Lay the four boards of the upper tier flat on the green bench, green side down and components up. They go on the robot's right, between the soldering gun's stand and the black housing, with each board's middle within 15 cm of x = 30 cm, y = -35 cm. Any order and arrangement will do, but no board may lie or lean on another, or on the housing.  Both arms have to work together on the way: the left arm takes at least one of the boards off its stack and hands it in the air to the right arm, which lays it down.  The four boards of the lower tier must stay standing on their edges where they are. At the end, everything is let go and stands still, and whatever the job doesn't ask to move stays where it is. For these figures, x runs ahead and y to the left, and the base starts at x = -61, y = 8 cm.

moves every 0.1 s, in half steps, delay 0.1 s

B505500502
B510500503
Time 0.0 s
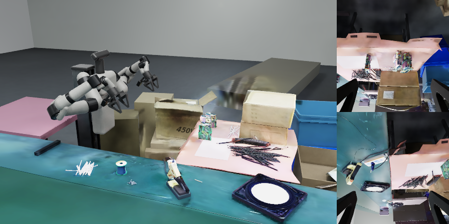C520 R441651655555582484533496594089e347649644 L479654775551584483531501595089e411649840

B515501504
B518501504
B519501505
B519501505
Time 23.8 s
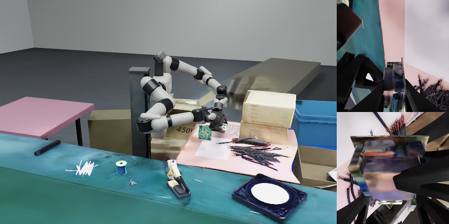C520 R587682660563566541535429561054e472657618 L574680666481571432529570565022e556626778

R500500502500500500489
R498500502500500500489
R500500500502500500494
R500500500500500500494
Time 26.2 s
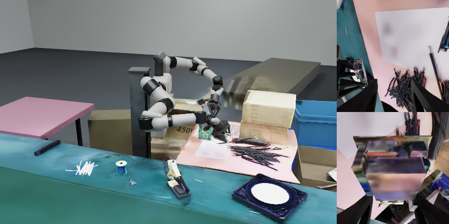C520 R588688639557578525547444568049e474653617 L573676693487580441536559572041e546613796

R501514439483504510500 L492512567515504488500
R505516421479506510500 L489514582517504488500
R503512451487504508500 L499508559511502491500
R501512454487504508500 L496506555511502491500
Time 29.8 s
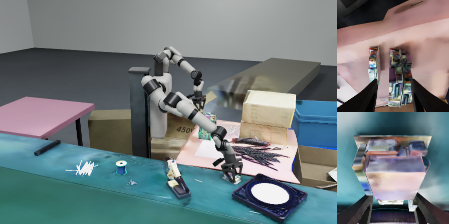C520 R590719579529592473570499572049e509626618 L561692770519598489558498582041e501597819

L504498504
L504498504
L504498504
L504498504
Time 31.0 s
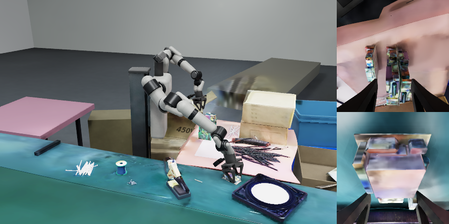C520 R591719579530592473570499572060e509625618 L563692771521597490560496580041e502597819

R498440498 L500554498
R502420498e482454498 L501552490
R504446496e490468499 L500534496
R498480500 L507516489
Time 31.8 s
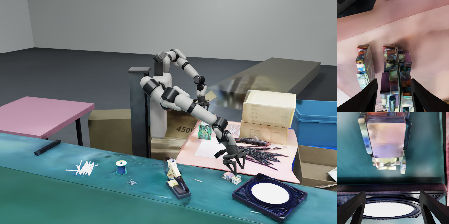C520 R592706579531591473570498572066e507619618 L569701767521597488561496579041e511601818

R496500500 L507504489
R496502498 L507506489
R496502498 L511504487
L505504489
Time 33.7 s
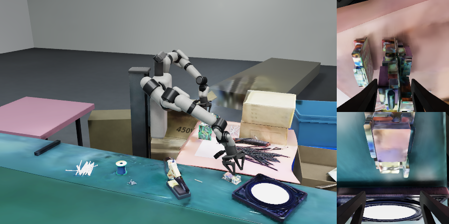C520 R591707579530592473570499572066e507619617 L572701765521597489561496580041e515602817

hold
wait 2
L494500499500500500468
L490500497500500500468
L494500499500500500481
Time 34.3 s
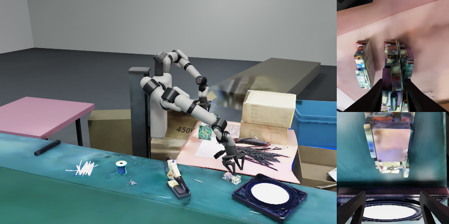C520 R591707579530591473570499572066e507619617 L570701765520597488561497579025e515602817

L500500502502500500488
L502500502502500500488
L504500502502500498488
L504498502
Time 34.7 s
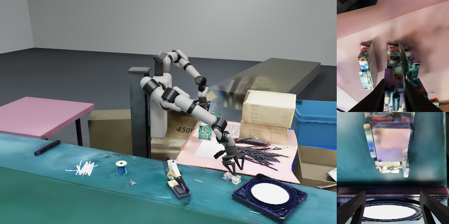C520 R591707579530591473570499572066e507619617 L570701765519597488561498579022e514602817

L504498504
L502500502
hold
hold
hold
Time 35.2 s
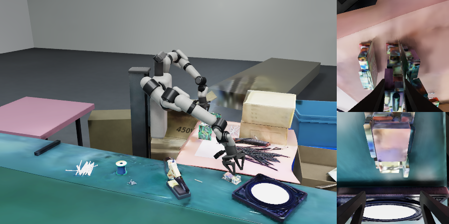C520 R591707579530591473570499572066e507619617 L570701765520597488561497579022e514602817

hold
L500496500
L500494500
L500490498
L500484496
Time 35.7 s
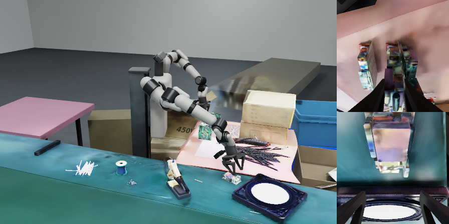C520 R591707579530591473570499572066e507619617 L570701765520597489561496579022e514602817

L500480496
L497480494
L500486496
L502490496
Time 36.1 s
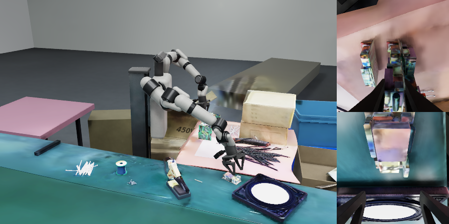C520 R591707579530591473570499572066e507619617 L569699765520597489561496579022e513601817

L502494498
L502494498
L502494498
L502494498
L502494498
L502494498
L502496498
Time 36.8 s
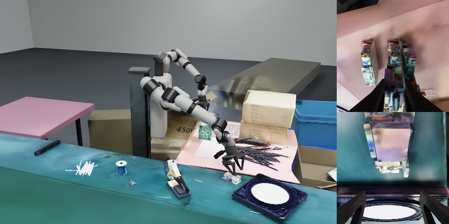C520 R591707579530591473570499572066e506619617 L569698765520597489561496579022e513600817

hold
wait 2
R495468529507498495500 L500470498
R491434559517496492500 L498440496
R500426570521494486500 L504428496
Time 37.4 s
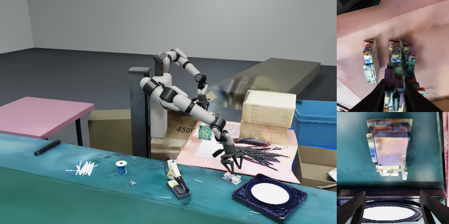C520 R588706583529593477569496572066e503617617 L569695764519598489561497579022e512599817

R509430563518494482500 L502434498
R509456543513496487500 L498460498
R509462545513496487500e483468506 L502468480496498502490
R503464558517496486500 L500470462493498509490
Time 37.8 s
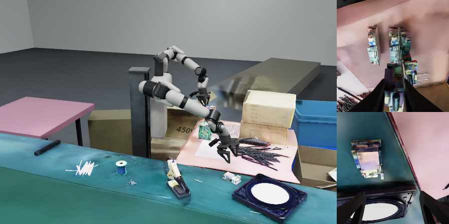C520 R587697595536593489566483573066e495611616 L569684763520597488560497580022e508595817

R505472544513498488500 L507476471
R507470529509498489500 L507492459494498505490
R502472532511500491500 L505500441491496509490
R497474543513498490500 L508498427489498509490
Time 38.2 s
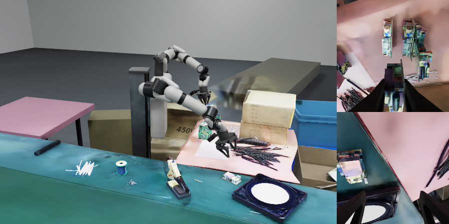C520 R586693604542591499563472573066e493605617 L568680755514598484559505581022e511595815

R499472542511498491500 L510502424489498509490
R498472538511498491500 L508504425489496511490
R498472540513498489500 L507504421487496511490
R500480520507500493500 L506504449493498507490
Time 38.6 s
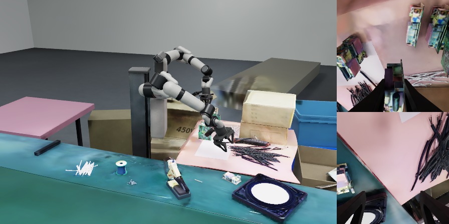C520 R585689614546588509559462571066e491600620 L569679741507597476556516581022e521596811

R500480522507500493500 L507506451493498507490
R498480532511500493500 L507506435491496509490
R495476543513498490500 L509504420487496511490
R498482522507500493500 L502504445493498507490
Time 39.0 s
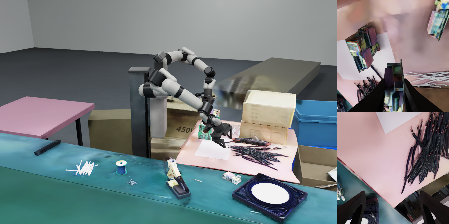C520 R584686621549585517556454569066e490597621 L570679729501596470553524581022e529598807

R500480522507500493500 L504506449493496507490
R500478532511500491500 L505506437489496511490
R497476543513498490500 L507506421487496511490
R498482522507500493500 L504506447493498507490
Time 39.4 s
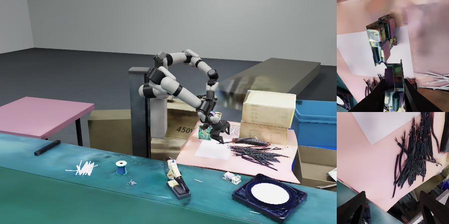C520 R582683629552582524552447567066e488594622 L571679718496593464549533581022e536600802

R500482520507502493500 L502506449493498507490
R497480530511500491500 L507504437491496511490
R495476543513498490500 L507504421487494511490
R500482520505500493500 L500504444491498507490
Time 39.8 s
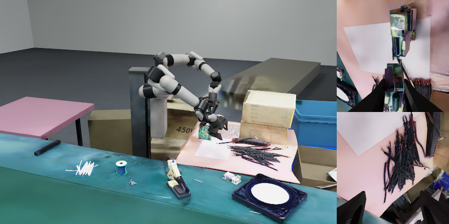C520 R581680636555578531549440563066e487592624 L572679706491590458545541579022e542604796

R500482520507500493500 L500506450493498509490
R497480530511500493500 L507504435491496511490
R494478541513500492500 L505504421487496511490
R500482522507502493500 L498506446491498507490
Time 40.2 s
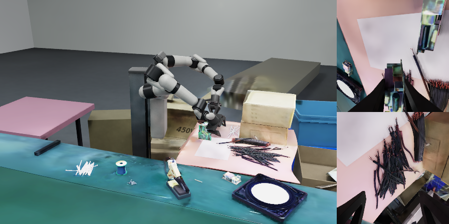C520 R580678643557573538545434560066e486591624 L573679695486587452541549577022e548608790

R504486518505502493500e485508496 L500506448493496509490
R505488526509500493500e485514492 L507504435491494511490
R508488537509498491500 L506502423489494511490
R507490525505500493500 L496504444491498509490
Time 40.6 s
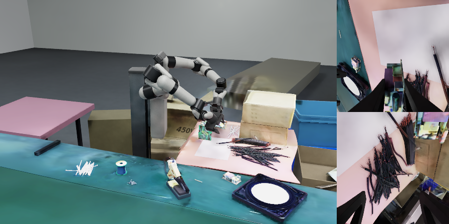C520 R579676649559569542543429556066e483591624 L574679683482583447535556575022e552612784

R510500515504500496500 L499506456493498507490e516532478
R515506508 L506504459493496507490
R515510508e498530484 L506506463495496507490
R513510507e498528486 L498506466497498506490
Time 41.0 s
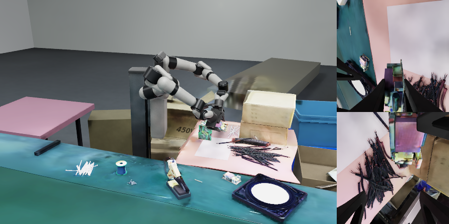C520 R580676654560566545541427554066e484593623 L574679674479579442532561572022e555618779

R515502504502502496500 L501504472
R518496500 L502504478496498502490
R514500496 L502502480
R512502497 L502504484496498502490
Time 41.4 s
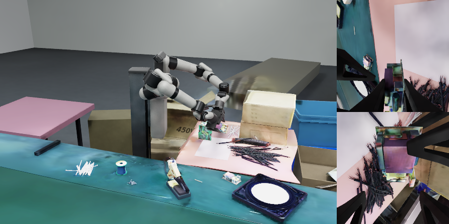C520 R581677656560566546541426553066e484597621 L574679670477577441530563571022e556620775

R509502495 L502502484
R510502497 L502502484498498502490
R510504497 L502502484498498502490
R508504497 L500502486
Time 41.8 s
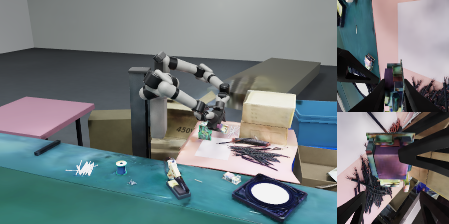C520 R583677657560565546540426553066e484598621 L574679668477576440529564571022e557621774

R505504493e496512496 L501504492
R503502494e496510496 L501502494
R506494495 L502502496
R509490495 L501502494
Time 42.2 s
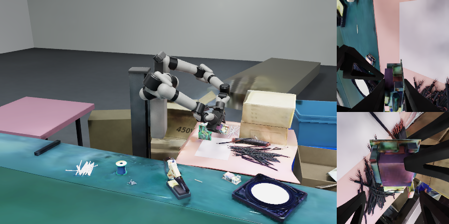C520 R582679656560566545541426553066e484600620 L574679667477576439529565570022e557621773

R506496495 L502502496
hold
hold
hold
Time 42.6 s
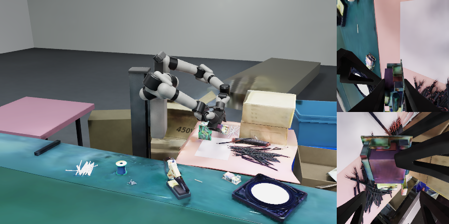C520 R583678656561565545540426554066e484600620 L574680666477576439528565570022e557621773

R508510501
R513518505502500500500
R515518506
R513516505
R510512501
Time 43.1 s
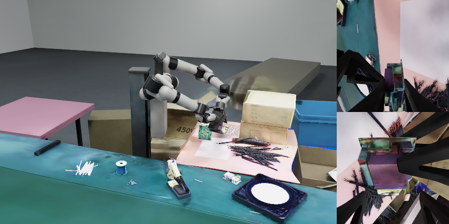C520 R585680657561565546540425553066e485603619 L574680666477576439528565570022e557622773

R510512501
R510512501
R510510501
R508510501
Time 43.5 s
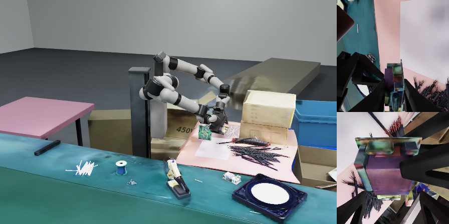C520 R587682658561565546540425553066e486606618 L574680666477576439528565570022e557622773

R506508499
R504504498
R504502496
hold
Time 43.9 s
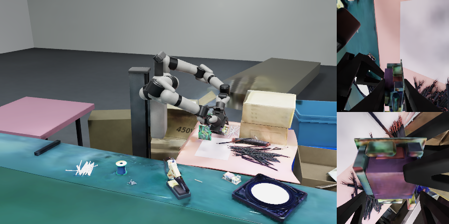C520 R587683658561565546540425553066e487608617 L574680666477576439528565570022e557622773

hold
R502500498500500498494
R502500498500500498494
R500500500500500500489
R500498500500500500489
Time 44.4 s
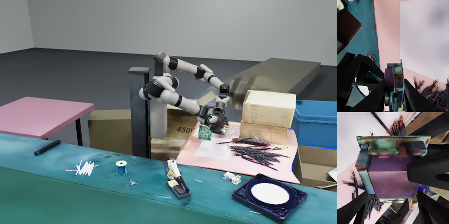C520 R588683658561565546540425553059e487608617 L574680666477576439528565570022e557622773

R500498500502500500489
R500498502502500498489
R500500500500500500489
R500500500500500500494
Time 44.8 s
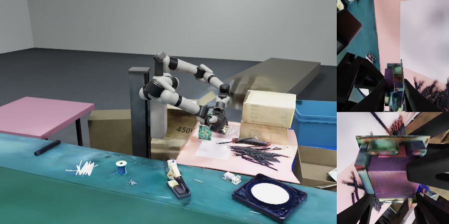C520 R588683658561564546540425553049e487608617 L574680666477576439528565570022e557622773

R500500500500500500494
R500500500500500500494
R500500500500500500505
hold
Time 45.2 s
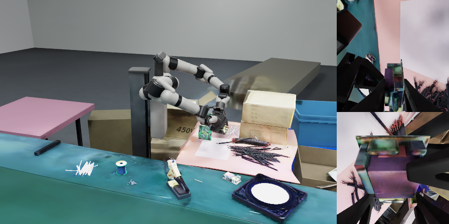C520 R588683658561564546539425553049e487608617 L574680666477576439528565570022e557622773

hold
L500500500500500502525
L500498500500500502525
L500496502498500500519
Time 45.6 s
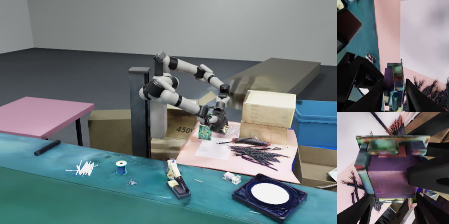C520 R588683658561564546539425553049e487608617 L575680666477576439528565570035e557622773

L498494504
L505478526502500500500
L511460545504500500500
R489508473491502505500 L508470549510502499500
